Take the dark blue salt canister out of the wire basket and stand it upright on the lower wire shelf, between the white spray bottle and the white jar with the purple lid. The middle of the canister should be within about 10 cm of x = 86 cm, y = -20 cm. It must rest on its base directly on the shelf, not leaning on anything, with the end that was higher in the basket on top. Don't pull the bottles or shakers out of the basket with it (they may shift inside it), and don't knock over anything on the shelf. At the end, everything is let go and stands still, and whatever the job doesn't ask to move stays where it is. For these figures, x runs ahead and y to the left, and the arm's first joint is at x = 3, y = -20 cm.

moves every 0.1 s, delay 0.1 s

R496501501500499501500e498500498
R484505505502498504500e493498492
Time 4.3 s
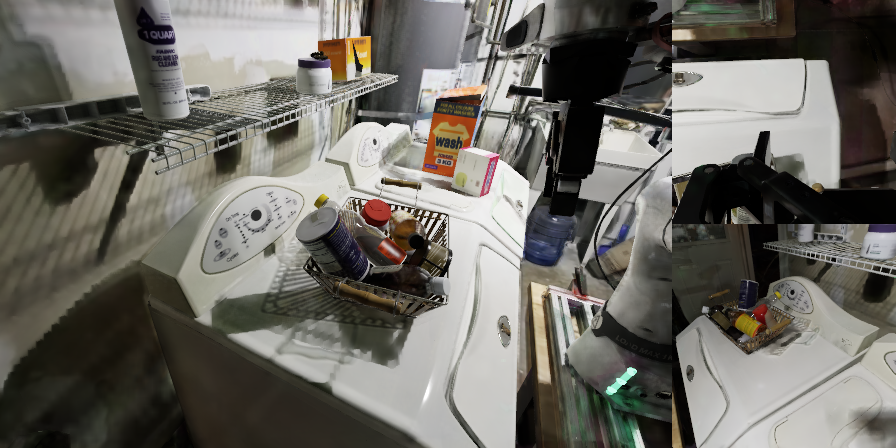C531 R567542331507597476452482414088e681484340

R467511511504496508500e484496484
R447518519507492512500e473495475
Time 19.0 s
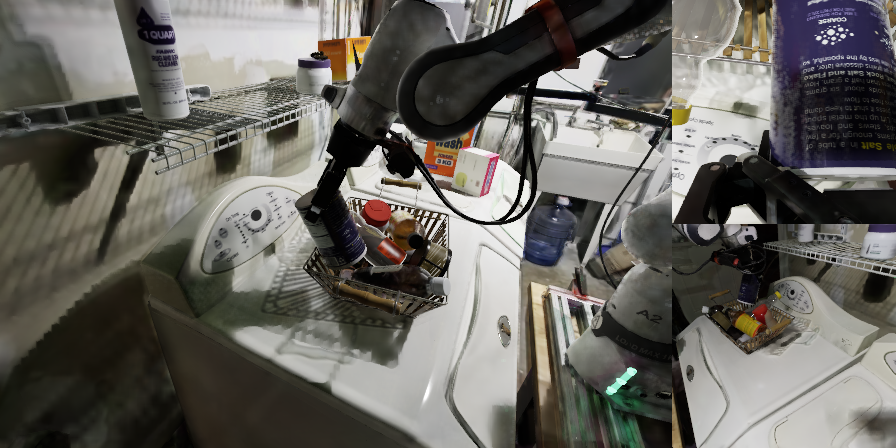C531 R494570380459591503486497401084e629478347

R496429514507509511490
R497426517507512513490
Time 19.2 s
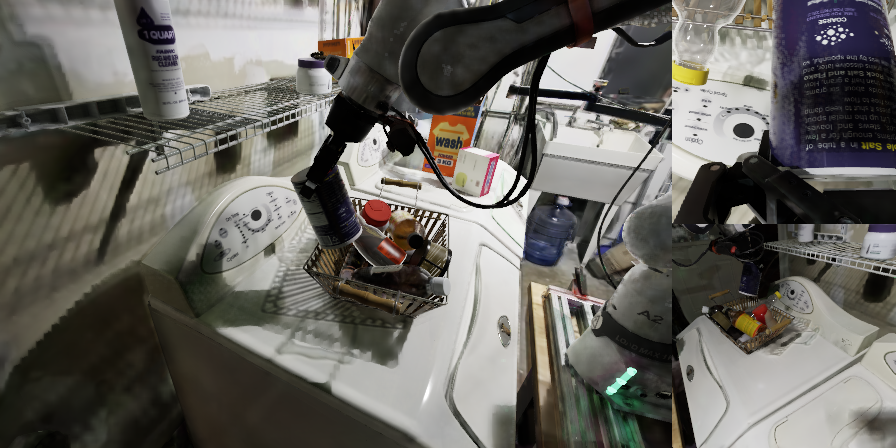C531 R493561382456589507482499402084e631478341

R496416522508516516490
R495408524508518518490
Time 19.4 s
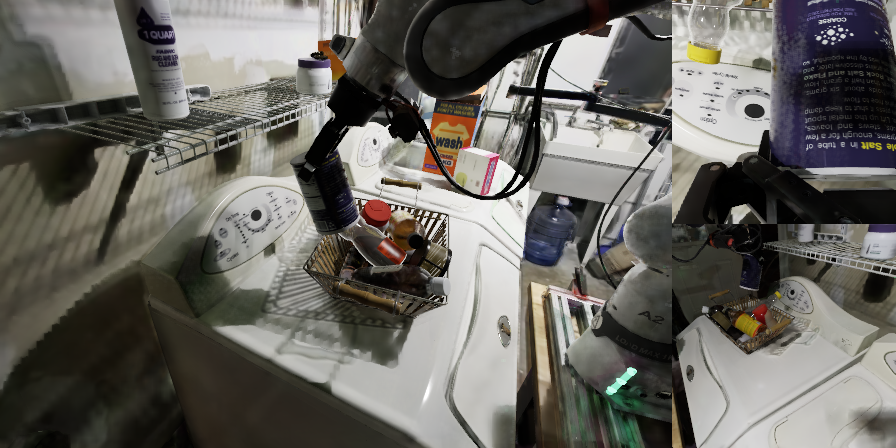C531 R492553384452587512477500403084e633479337

R497428516507514514490
R497427516507514515490
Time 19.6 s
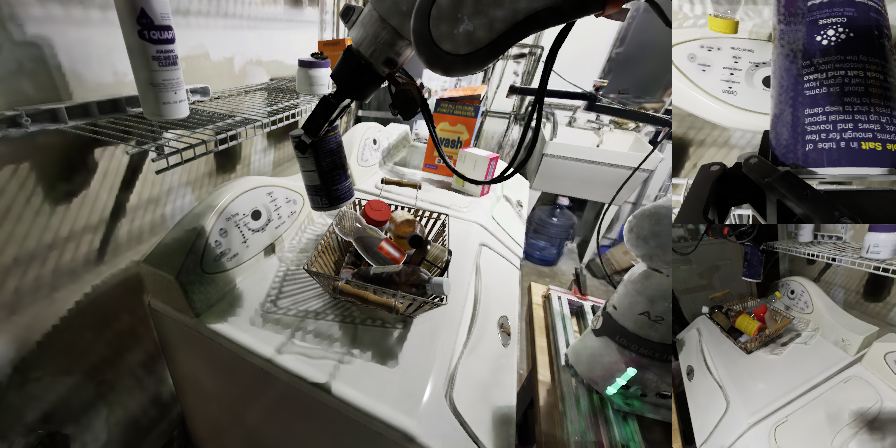C531 R491542388447583519469502405084e635480332

R496425520507516516490
R495414526508518519490
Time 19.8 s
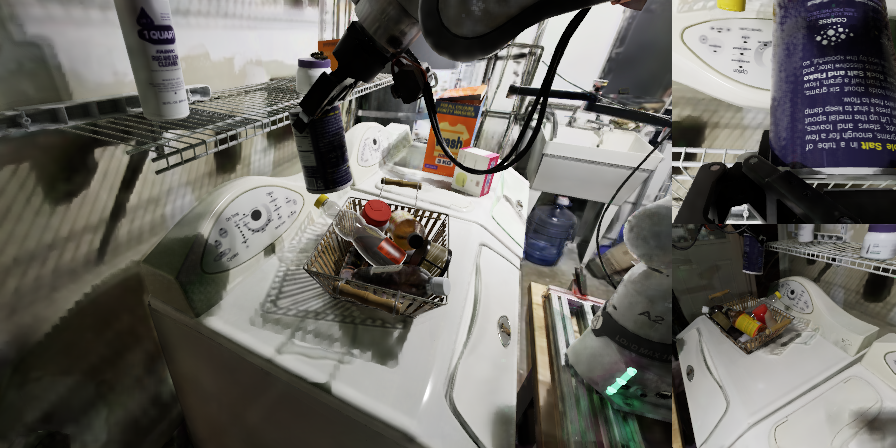C531 R491534389444579524463502407084e636481328

R496429522507514515490
R496429521507513515490
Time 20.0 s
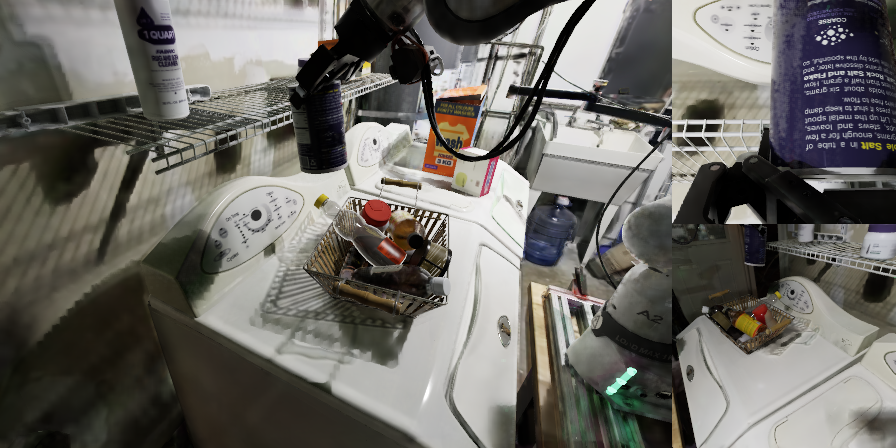C531 R490525392441575530456501410084e636482324

R496428521507514515490
R496441517506511513490
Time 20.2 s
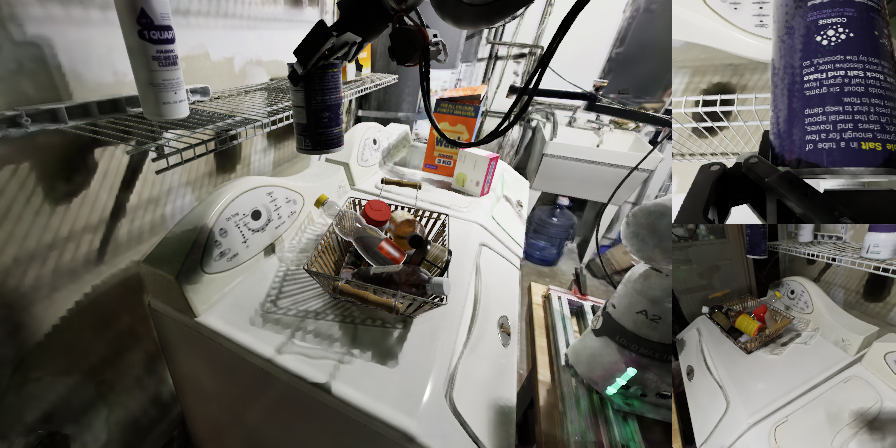C531 R490518394439571535450501413084e635484322

R497455512506507510490
R497470507505504507490
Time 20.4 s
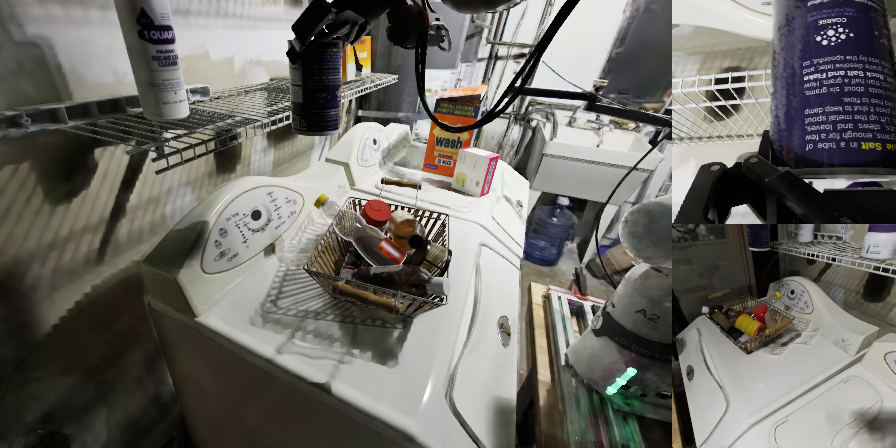C531 R489511396438567540446499416084e635485320

R497478505504503505490
R497479505504502505490
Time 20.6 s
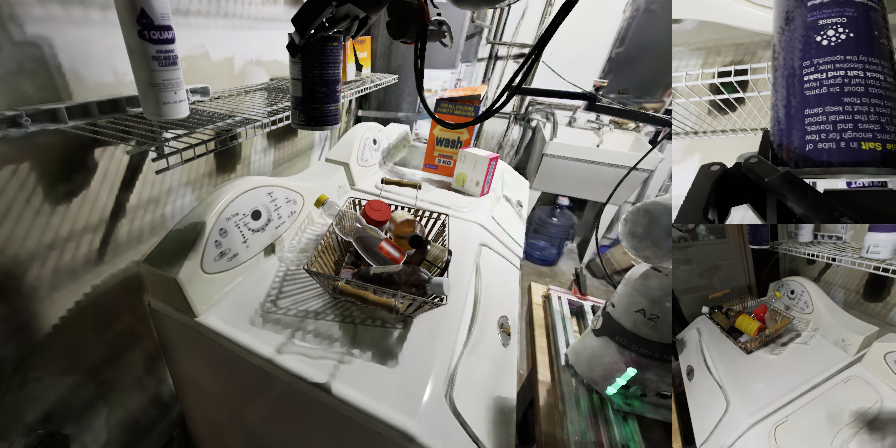C531 R489510397438567541445499417084e635485319

R497479506504502505490
R498481505503501504490
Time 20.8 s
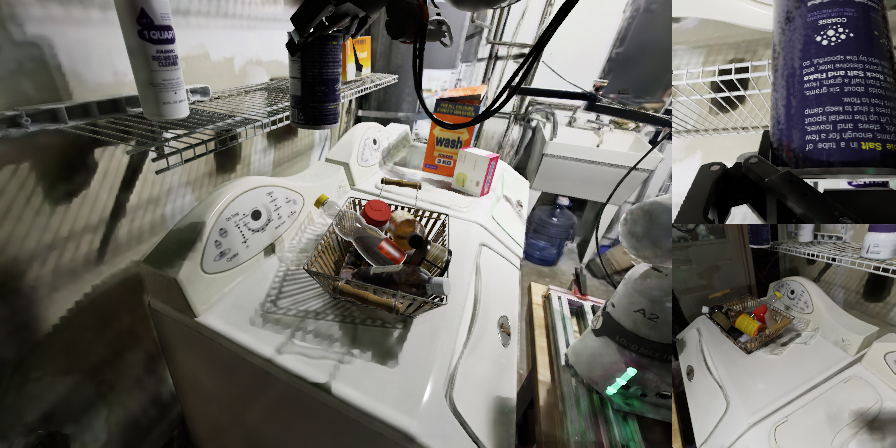C531 R489509397437565542444500417084e634485318

R498487503502501503490
R499493501
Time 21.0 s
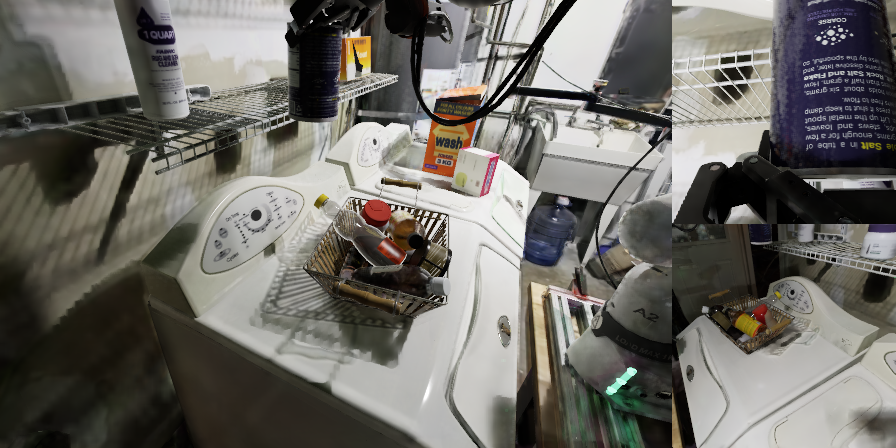C531 R489506398436563544444500417084e634486318

R499498500
hold
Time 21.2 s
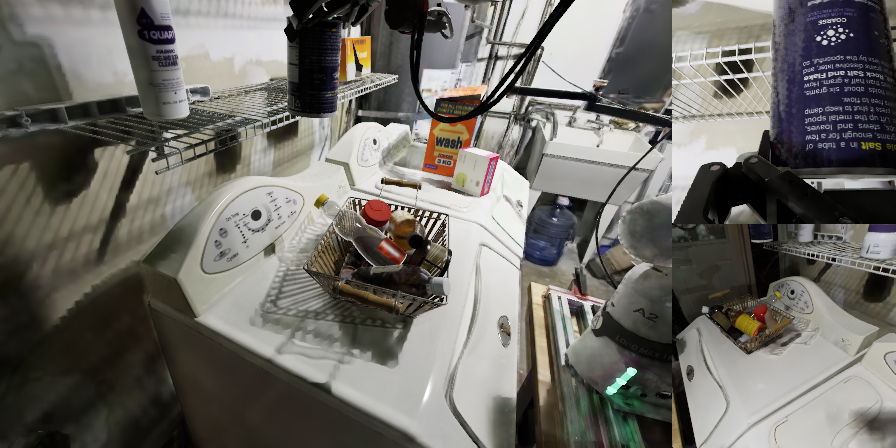C531 R489505398436562544443500418084e634486317

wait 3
R493501513499501500490
R486502526500503499490
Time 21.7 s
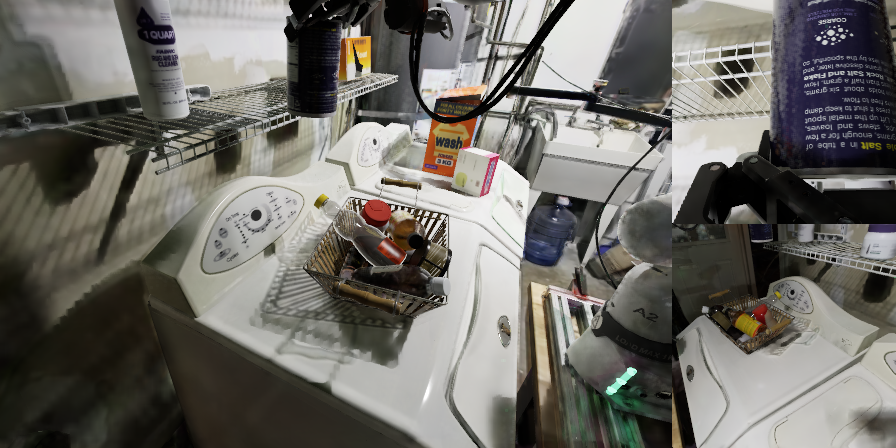C531 R489505398436562545443500418084e633486317

R484501527500503499490
R479500533500504500490
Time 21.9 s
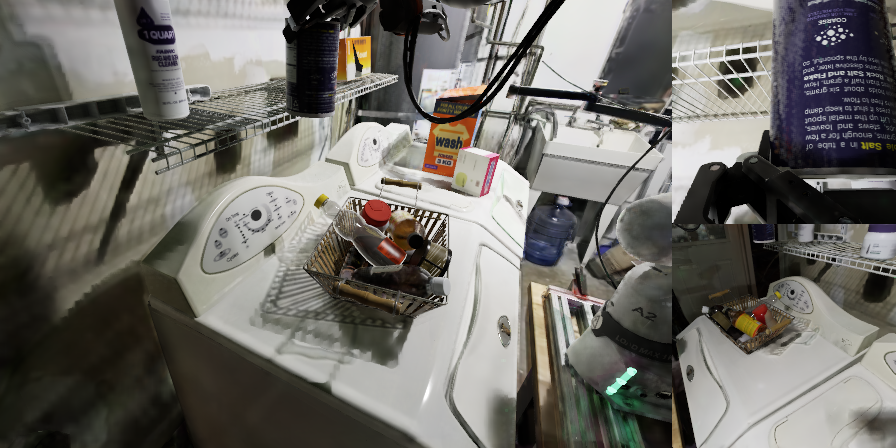C531 R487506401437562546441500419084e631486318

R476498536499504500490
R475497537499503500490
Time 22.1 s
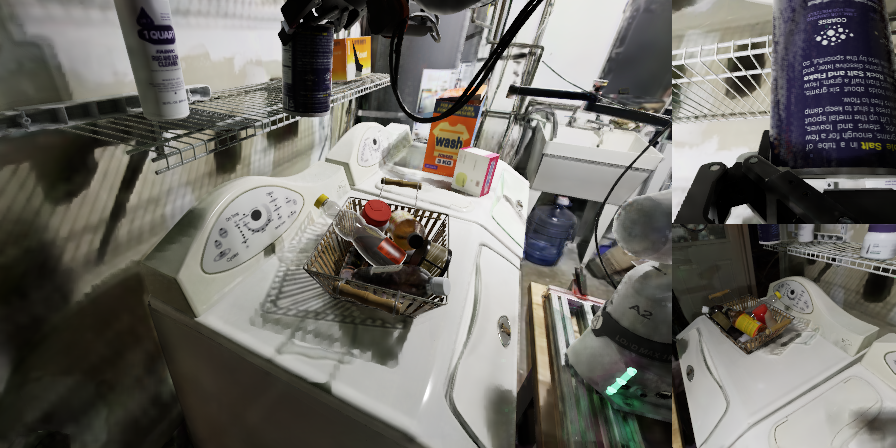C531 R485507406438562548439501421084e627486320

R473496540499503500490
R472494541499503500490
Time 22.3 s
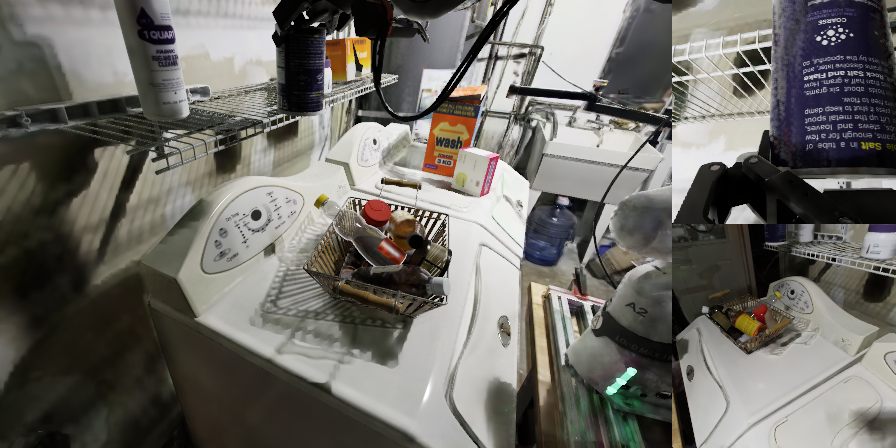C531 R482508412440563550437501423084e622486323

R472492541499504500490
R478490530
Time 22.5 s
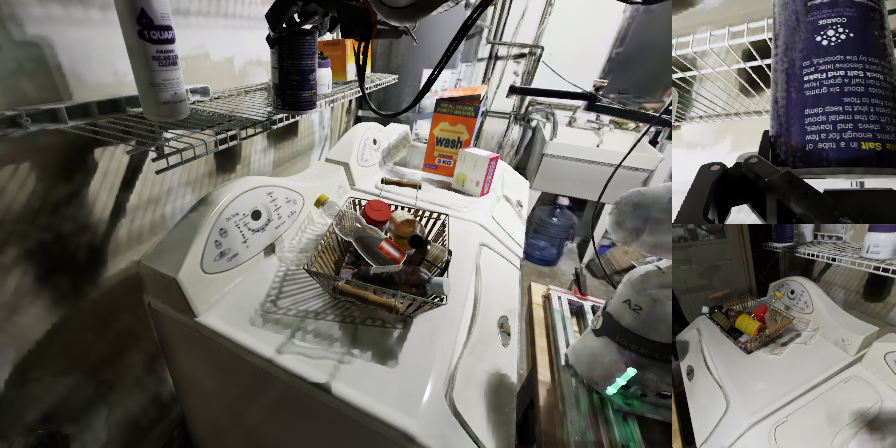C531 R478508419442563552435502424084e617486328

R479489529499503500490
R478489529499503500490
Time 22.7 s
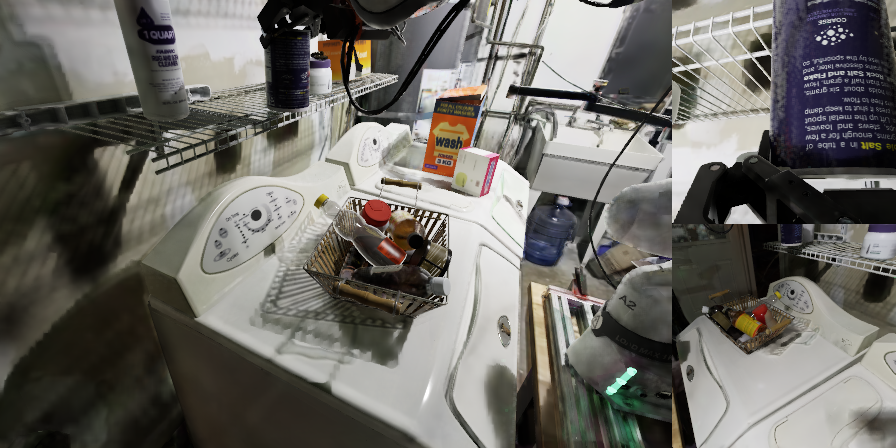C531 R475509425443562553433501426084e612487332

R476490533499504500490
R483490526499503499490
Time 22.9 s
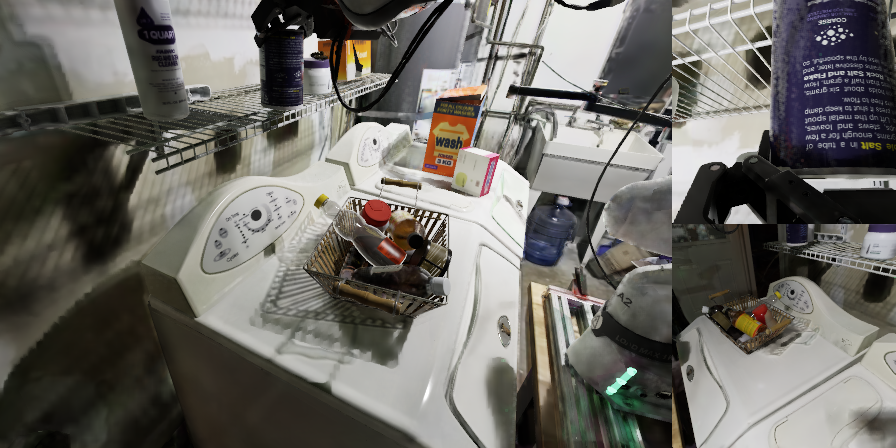C531 R471509430443562554432500427084e608488336

R484489529500504498490
R481488529500505498490
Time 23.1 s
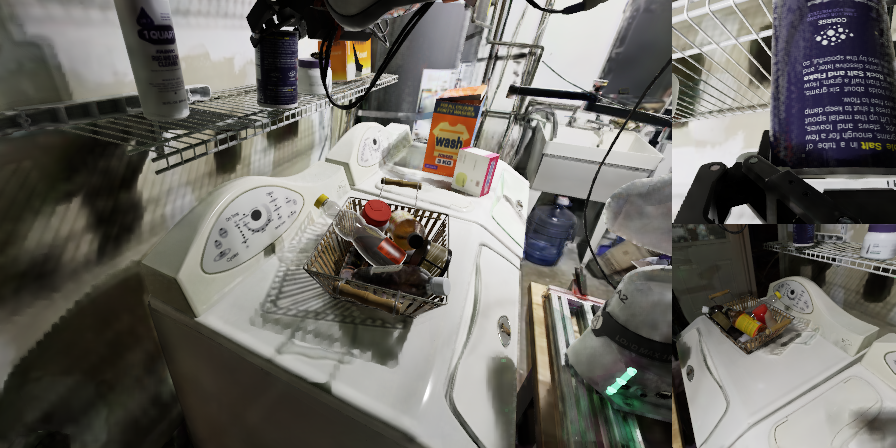C531 R469509435444562554430500428084e604490340

R479488528501505499490
R477490529501505499490
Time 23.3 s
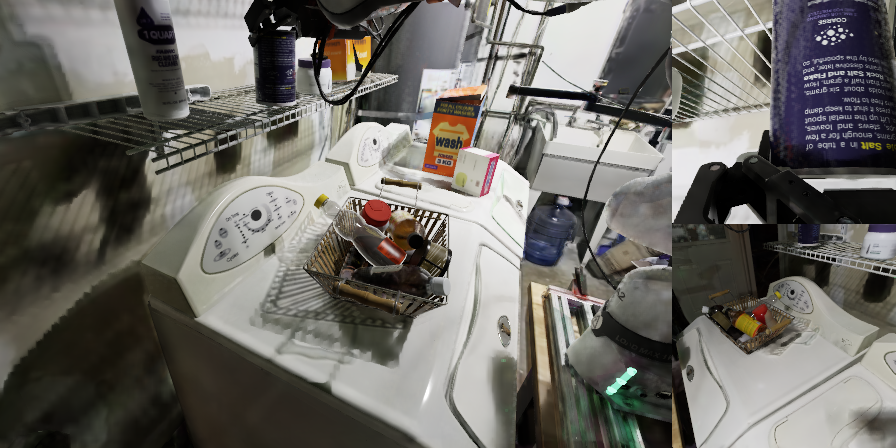C531 R467509440445563555429500430084e600492343

R478492527501505499490
R479491523501505499490
